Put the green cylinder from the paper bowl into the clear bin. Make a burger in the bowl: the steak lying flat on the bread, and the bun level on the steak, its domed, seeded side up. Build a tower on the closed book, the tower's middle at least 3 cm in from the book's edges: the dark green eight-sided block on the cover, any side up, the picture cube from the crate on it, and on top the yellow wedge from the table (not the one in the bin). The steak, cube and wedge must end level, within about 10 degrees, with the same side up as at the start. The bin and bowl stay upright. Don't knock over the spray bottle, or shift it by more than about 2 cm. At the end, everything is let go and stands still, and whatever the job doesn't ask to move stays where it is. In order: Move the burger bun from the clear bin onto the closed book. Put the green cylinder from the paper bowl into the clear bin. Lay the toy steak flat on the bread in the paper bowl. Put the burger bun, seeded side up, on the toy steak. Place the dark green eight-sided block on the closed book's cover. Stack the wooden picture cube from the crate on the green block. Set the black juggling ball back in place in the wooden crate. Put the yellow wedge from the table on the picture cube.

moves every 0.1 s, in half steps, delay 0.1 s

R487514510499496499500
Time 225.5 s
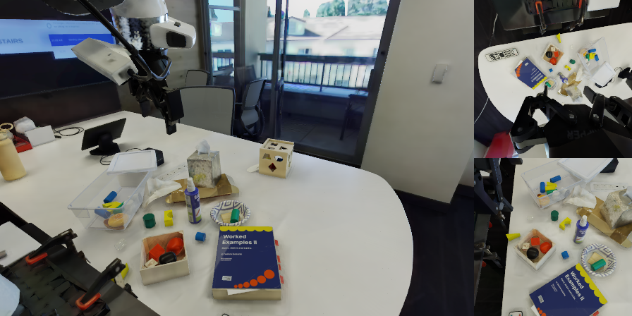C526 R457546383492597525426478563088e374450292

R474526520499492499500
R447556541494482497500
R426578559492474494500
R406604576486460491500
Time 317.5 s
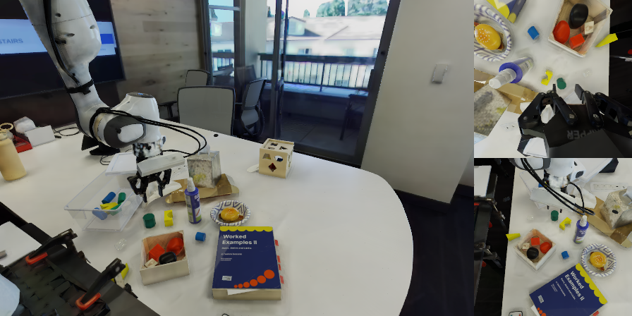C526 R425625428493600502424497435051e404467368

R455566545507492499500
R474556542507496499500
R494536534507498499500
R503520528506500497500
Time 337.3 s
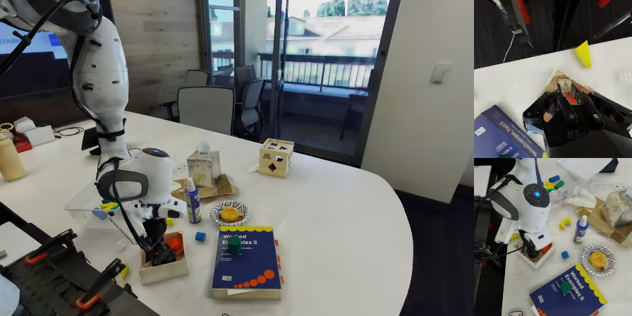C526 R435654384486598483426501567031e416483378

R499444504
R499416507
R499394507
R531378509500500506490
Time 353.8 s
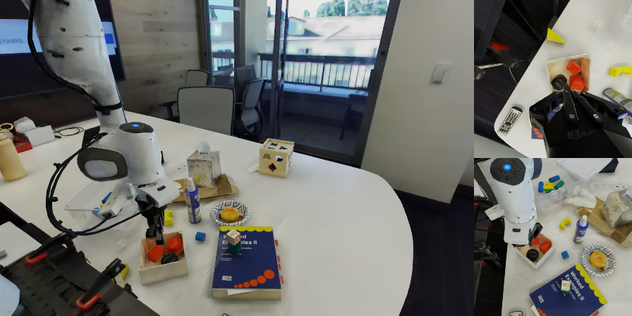C526 R443634386500600500490500599000e412468366

R503504497
R504504499
R503504500
R503504500
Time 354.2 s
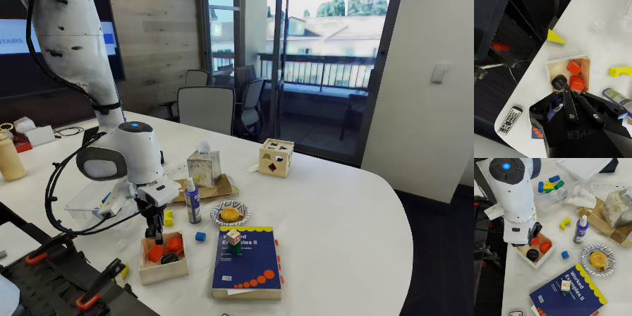C526 R443634386500600500489500599000e412468366

R503504500
R503504500
R503504500
R503504500
R489506497497492506514
R476508496493484510508
R455510488487466518513
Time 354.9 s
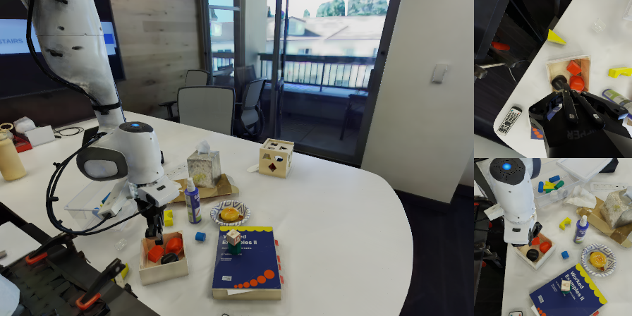C526 R442634385498600499486501599011e411468366

R439506487483450525505
R432504488479440530515
R432500488477436531511
R438498494477434531516
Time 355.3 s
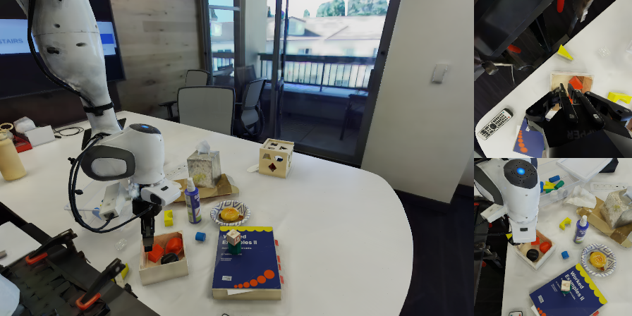C526 R432636382484598486458507591022e407468368

R445498498479434532510
R446504500479432535514
R451510498479430535506
R452522497480434534505
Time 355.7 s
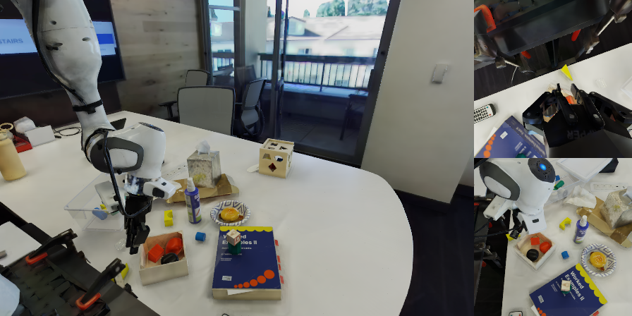C526 R423635380476592470433507574035e403468371

R455532497481438530500
R465536498486452523500
R475538503490464518500
R484530507494478511500
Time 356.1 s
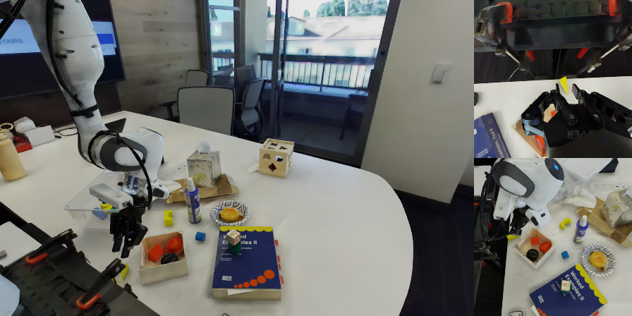C526 R416637378474585454415503553038e401472375

R494520511497486508500
R499512513500492506500
R499508516501494504500
R499506516501494504500
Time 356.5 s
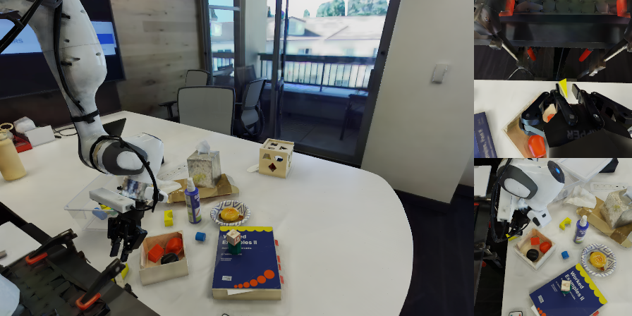C526 R415640377474583451413502549038e401475378

R499504516501494504500
R497504514501496504500
R497504508
R496504504
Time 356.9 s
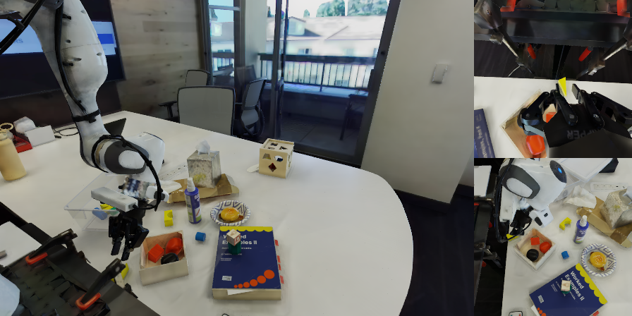C526 R416640379474583451411500546038e401476379

R496504501
R496502501
hold
hold
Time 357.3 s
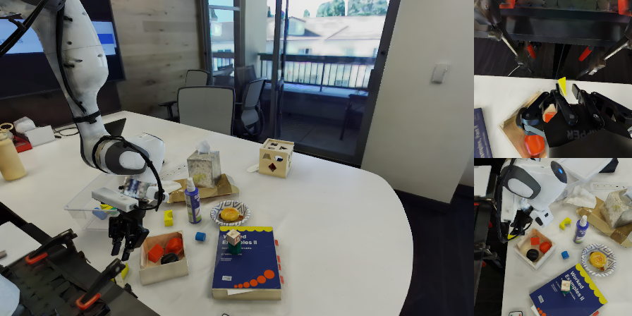C526 R415640379474583451411500546038e401476379

hold
hold
hold
hold
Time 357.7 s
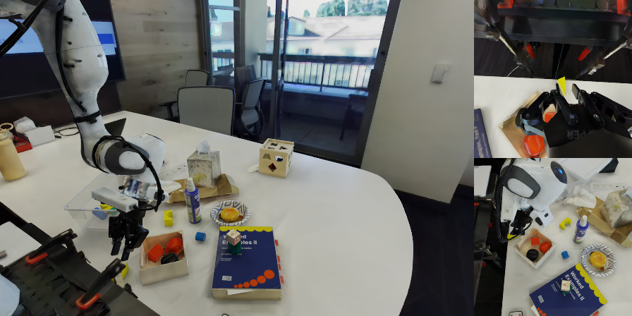C526 R415640379474583451411499547038e401476379

R494508489
R489518477
R483532463
R479542453
R486552460
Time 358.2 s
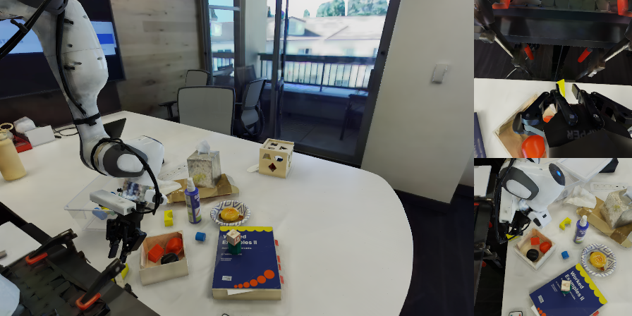C526 R413642377473582450412499547038e401478380

R493554473504498496500
R500552486506500497500
R504548493506500497500
R507544499
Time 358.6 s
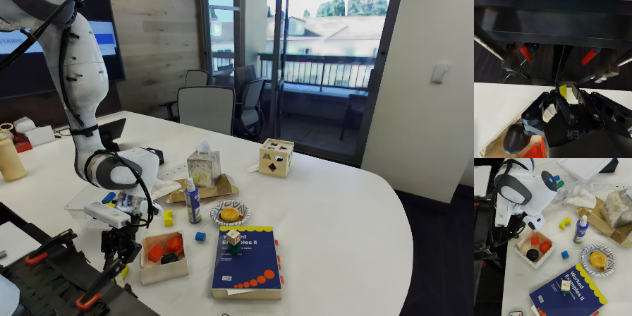C526 R411649372474582450411500546038e401483384

R510542501
R508532503
R507524504
R507516504
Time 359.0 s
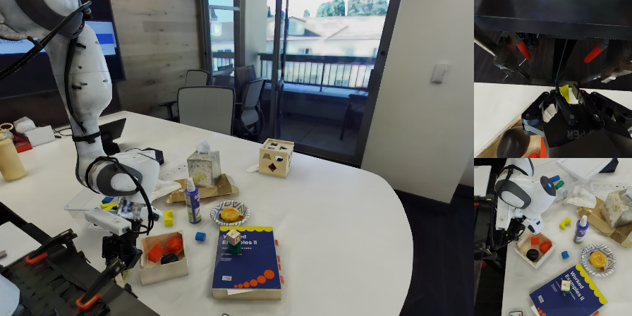C526 R411653372474582450411500546038e403486386

R507512504
R507508504
R507508504
R506506500
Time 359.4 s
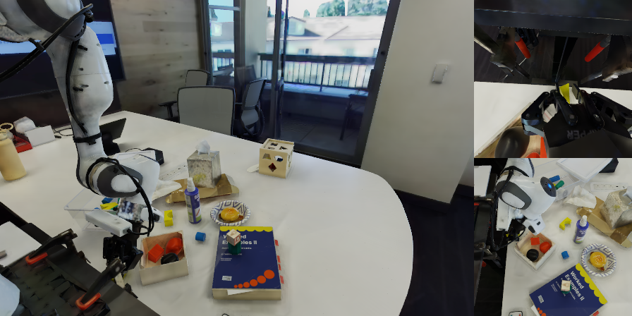C526 R411654373474583451411500546038e403487386

R504504499
hold
hold
R499498499500500500462
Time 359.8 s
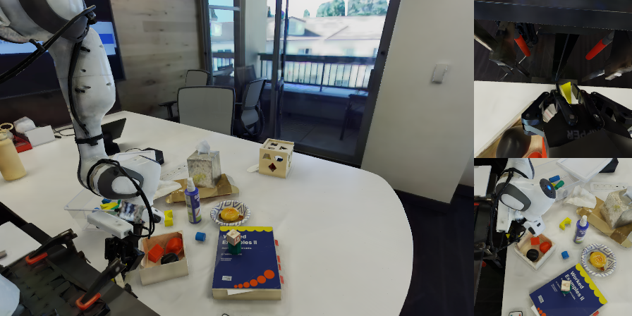C526 R412655373474584452412499547038e404488386

R499498499500500500462
R499498499500500500465
R499498499499500499474
R499498499499500499476
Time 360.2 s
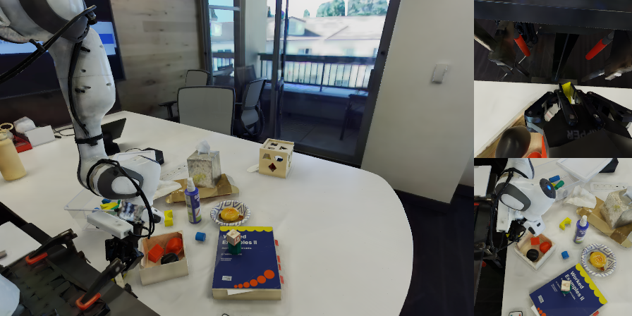C526 R412655373474584452411499546024e404488386

R499498499499500499476
R499498499499500499476
hold
hold
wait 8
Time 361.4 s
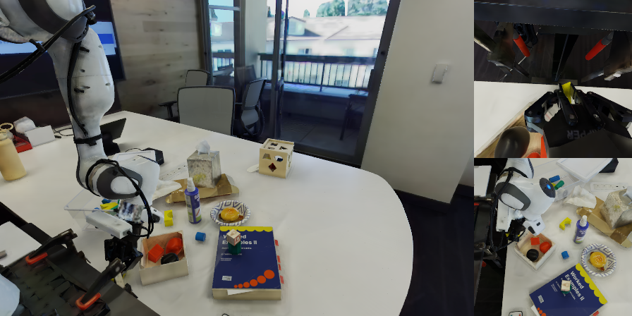C526 R411655372474584451411500546024e404488386

R504498499
R504498499
R504498499
hold
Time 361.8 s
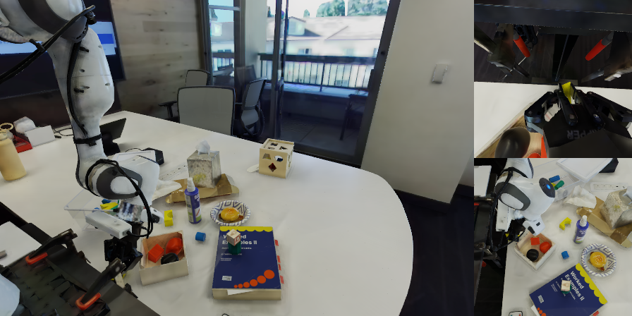C526 R411655372474584451412500547024e404487386

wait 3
R501482501
R501466504
R504438504
R504412504
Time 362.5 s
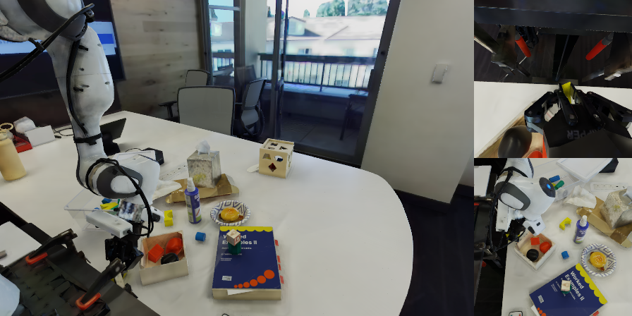C526 R413653373475584452411501546024e403484384

R528384509
R554364514
R593370520
R622382523
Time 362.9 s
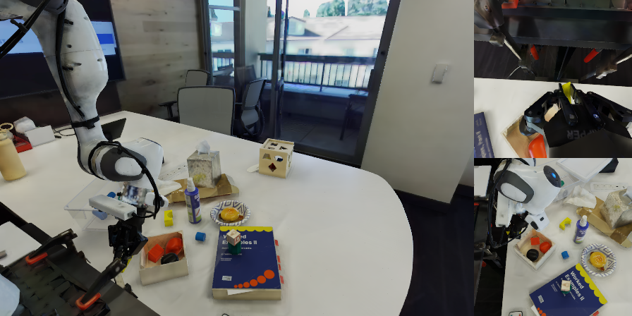C526 R421638375476584451411501546023e402475377

R644406526
R657426530500500506490
R665440533499498507490
R671448533497496508490
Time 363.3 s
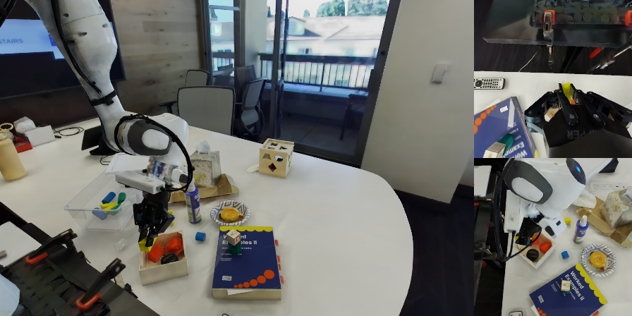C526 R443624379476585453412502548023e406469370

R674456536497496508490
R677464536496496507490
R679478536496494507490
R679486536496494507490
